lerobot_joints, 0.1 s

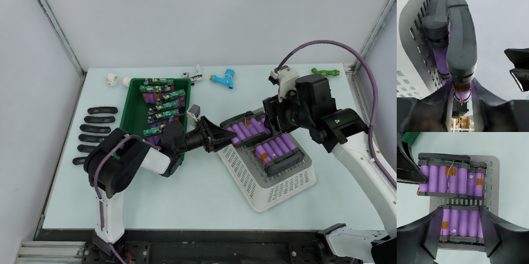R joints 22 71 74 -42 -6 -4, 309 -161 268, 68 39 -63, 50 -87 0, 50. L joints -32 115 45 68 34 -90, 325 -47 153, 40 -92 -2, 2 -2 100, 21. Camera -177 4 963, 54 6 -84, 2 -100 -6
{"right_j1.pos": 21.9, "right_j2.pos": 71.0, "right_j3.pos": 73.5, "right_j4.pos": -41.8, "right_j5.pos": -6.4, "right_j6.pos": -4.2, "right_grip.pos": 58, "left_j1.pos": -32.4, "left_j2.pos": 115.0, "left_j3.pos": 44.6, "left_j4.pos": 68.4, "left_j5.pos": 34.3, "left_j6.pos": -89.5, "left_grip.pos": 25}

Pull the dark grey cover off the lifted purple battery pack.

{"right_j1.pos": 21.9, "right_j2.pos": 71.0, "right_j3.pos": 73.5, "right_j4.pos": -41.8, "right_j5.pos": -6.4, "right_j6.pos": -4.2, "right_grip.pos": 58, "left_j1.pos": -29.8, "left_j2.pos": 102.2, "left_j3.pos": 41.0, "left_j4.pos": 62.1, "left_j5.pos": 37.3, "left_j6.pos": -88.4, "left_grip.pos": 0}
